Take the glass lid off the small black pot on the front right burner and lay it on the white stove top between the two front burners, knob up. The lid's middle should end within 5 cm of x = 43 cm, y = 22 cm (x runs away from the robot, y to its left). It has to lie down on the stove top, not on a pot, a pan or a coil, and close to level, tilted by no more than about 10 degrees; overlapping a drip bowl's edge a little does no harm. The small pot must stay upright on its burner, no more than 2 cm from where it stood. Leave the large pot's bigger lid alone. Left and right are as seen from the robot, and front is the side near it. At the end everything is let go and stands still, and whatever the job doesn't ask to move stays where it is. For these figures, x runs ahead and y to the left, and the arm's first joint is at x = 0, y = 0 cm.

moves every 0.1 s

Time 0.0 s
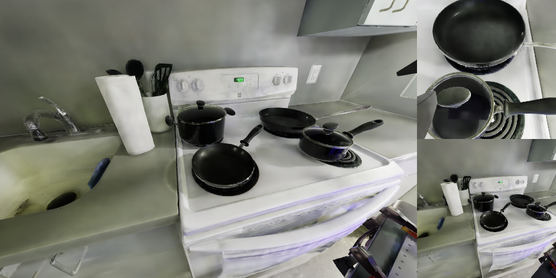C533 R627511342481564575597501524086

R494509505498499499500
R480533515493495498500
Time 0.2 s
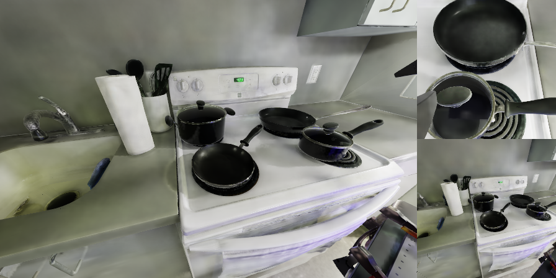C533 R625514343481565573597500526086

R463562522488491496500
R455581520485489494500
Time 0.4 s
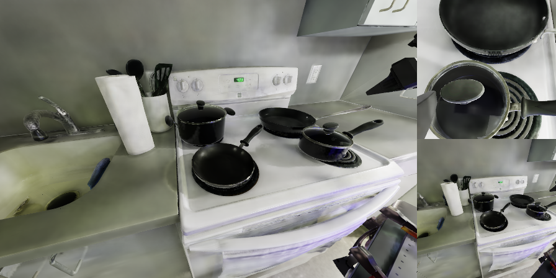C533 R617528348478573565595500532086

R458578512486490494500
R472555504490493496500
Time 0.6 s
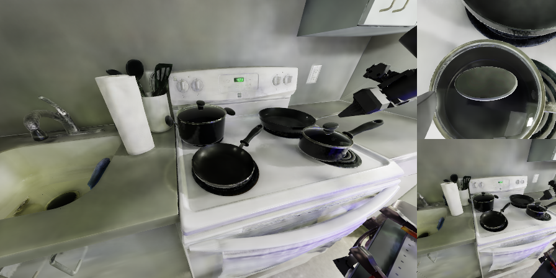C533 R609543349477579556592499539086

R488524501496497499500
R497504500
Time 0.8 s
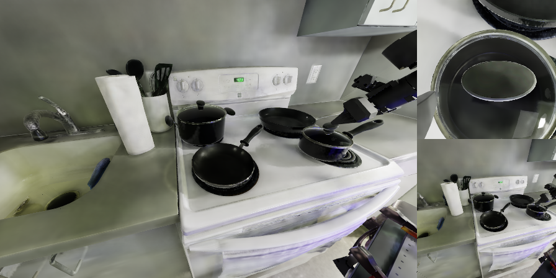C533 R608547350477581554592499540086

hold
hold
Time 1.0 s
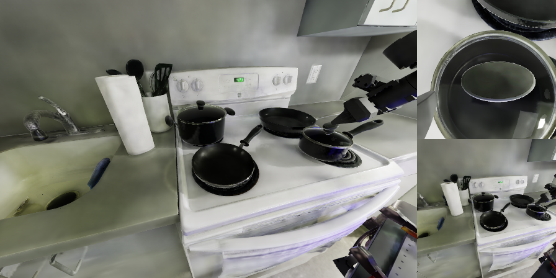C533 R608547350477581555592499540086

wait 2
R499504504
R497509507
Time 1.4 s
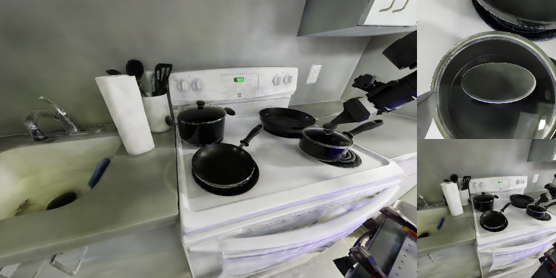C533 R607547350477580555592500540086

R497512509
R497510506
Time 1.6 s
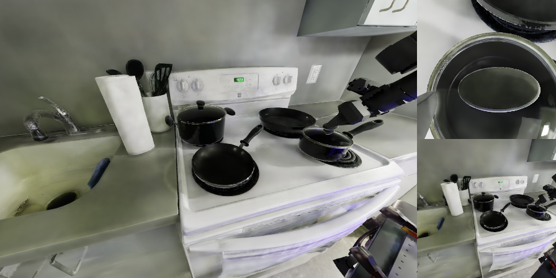C533 R607550352477580555592500540086

R497509505
R497510507
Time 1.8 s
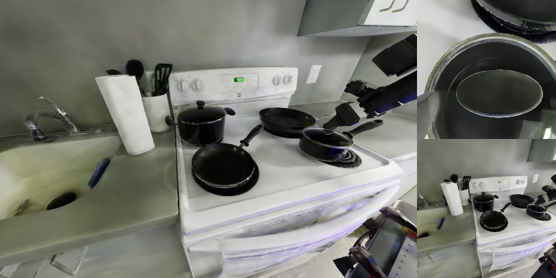C533 R606551353477580555592500540086

R497513509
R497509506
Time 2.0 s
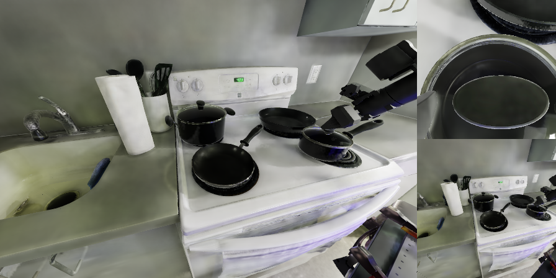C533 R606553354477580555592500540086

R498506504
R498504503
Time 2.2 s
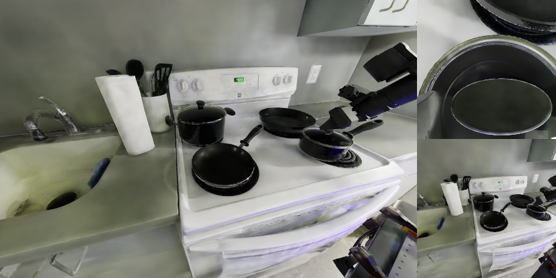C533 R605555355477580555592500540086

R500504502499500499460
R500502501499500499460
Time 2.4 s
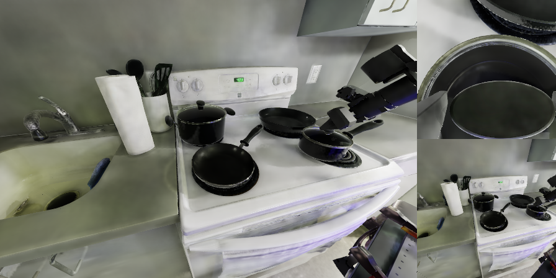C533 R605555355477581554592500540065

R500500501500500500460
R500500501500500500460
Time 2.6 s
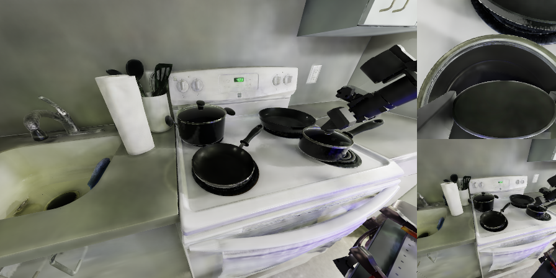C533 R605555355477581554592500540059

R499500500500500500460
R499499500500500500460
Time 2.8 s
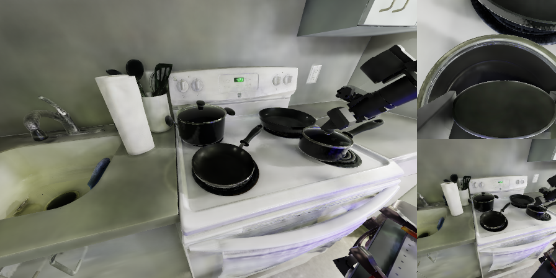C533 R605555355477581554592500540059

R500493500
R500484500
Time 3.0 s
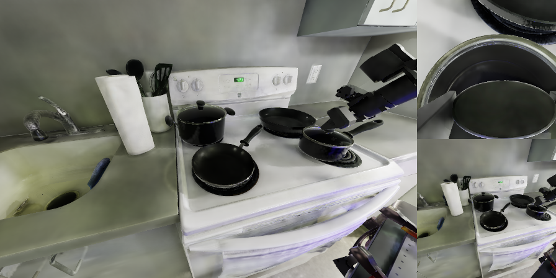C533 R605555355477581553592500540059

R493476499501498500490
R487473498501496500490
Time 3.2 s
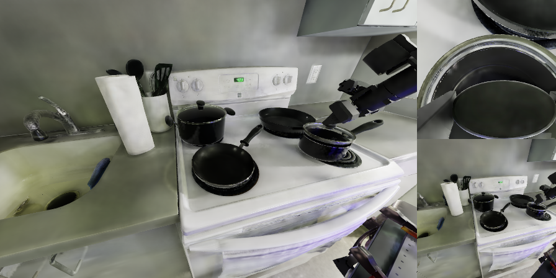C533 R604549355476581553591499541059

R475473495501493500490
R466473493500490500490
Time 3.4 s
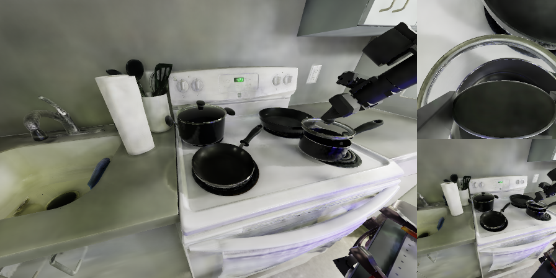C533 R598544354474581552589499546059

R477483495500493500490
R492493498
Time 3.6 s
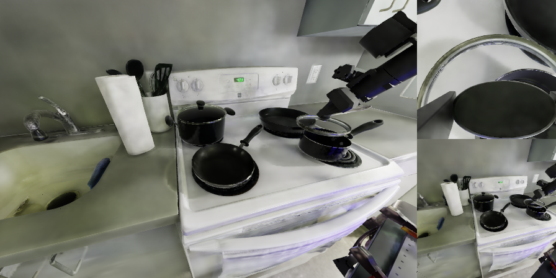C533 R594541353471581550586500551059

hold
hold
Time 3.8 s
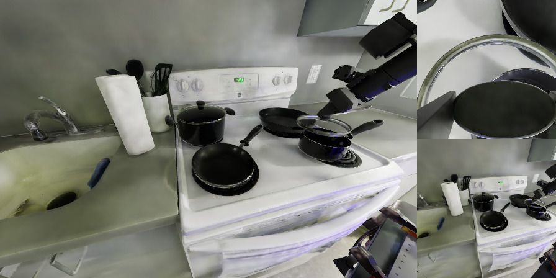C533 R594542353471581551587499550059

hold
hold
R493501499500501500490
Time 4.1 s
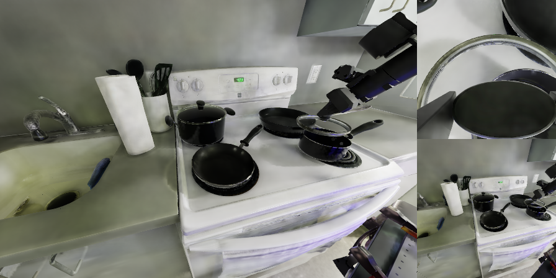C533 R594542353471581551587499550059

R477507496499504500490
R458514490499508500490
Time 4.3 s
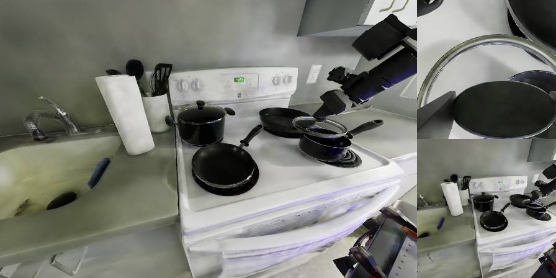C533 R588543352473582551588499547059

R445518484499511500490
R442518478500511500490
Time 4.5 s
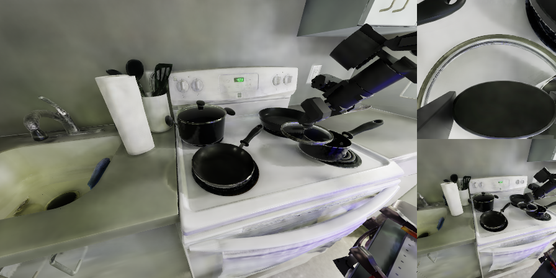C533 R579546350477582552591499542059

R450515478502509500490
R467509483502506501490
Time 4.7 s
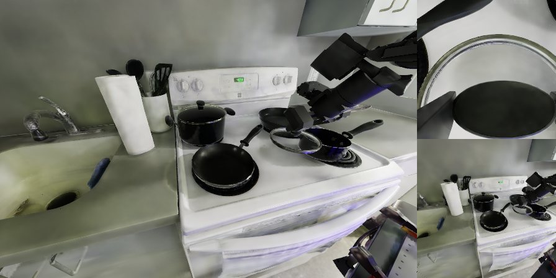C533 R567551343481581555593498536059

R487504494
R498500500
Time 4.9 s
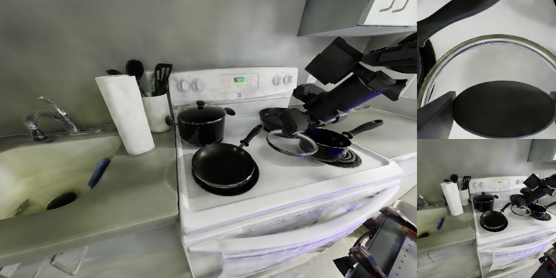C533 R565551342481581556594499534059

hold
hold
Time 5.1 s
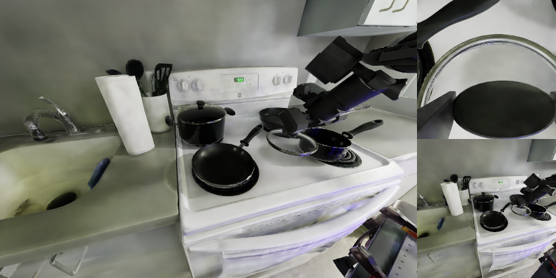C533 R565551343481581556594499534059

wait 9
R500506499
R500512500
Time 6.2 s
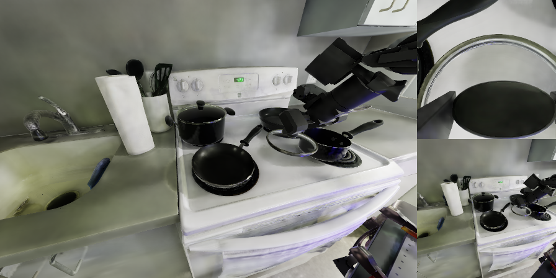C533 R565552343481581556594498534059

R500516500
R500515500
